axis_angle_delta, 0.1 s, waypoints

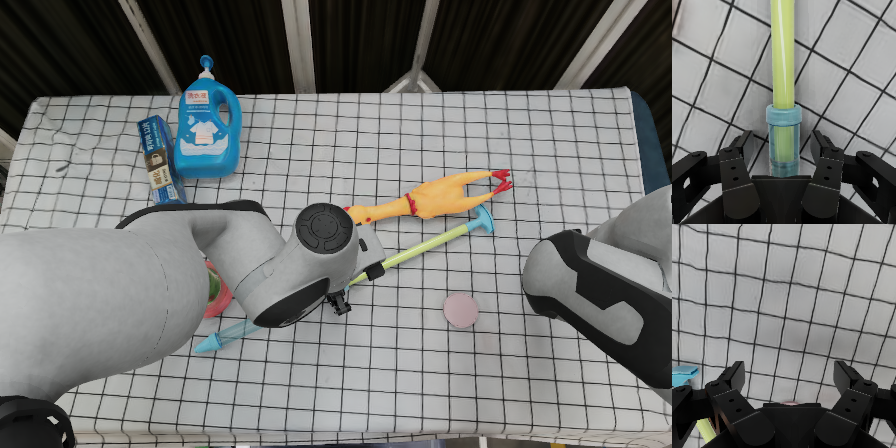R 417 -404 110, -1 1 -100, -99 -13 0, 80. L 430 -20 25, 1 1 -100, -91 -42 -1, 52. Camera 241 -44 852, 36 2 -93, 2 -100 -1

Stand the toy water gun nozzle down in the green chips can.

right position: 0.0 0.0 0.0; rotation: -0.24 -0.71 -0.67 0.3; gripper: 8.0
left position: -0.1 0.0 0.0; rotation: -0.98 -0.18 0.06 0.6; gripper: 5.2
